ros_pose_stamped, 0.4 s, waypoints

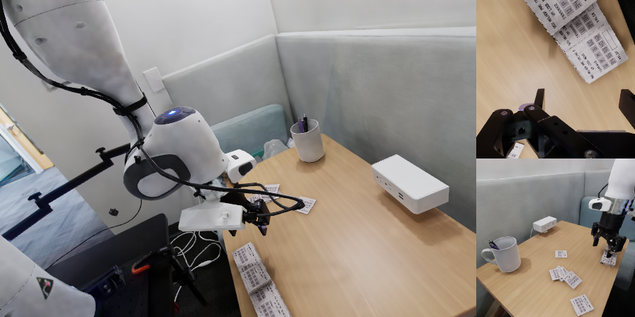R 381 71 59, 6 5 -100, -80 60 -2, 77. Camera 379 -370 503, 11 87 -49, 87 -32 -37
pose: {position: {x: 0.3814, y: 0.0706, z: 0.0587}, orientation: {x: -0.446, y: 0.894, z: 0.010, w: 0.037}}
gripper: {position: 0.0772}

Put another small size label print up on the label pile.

pose: {position: {x: 0.4189, y: 0.1653, z: 0.0560}, orientation: {x: -0.090, y: 0.996, z: 0.002, w: 0.014}}
gripper: {position: 0.0774}
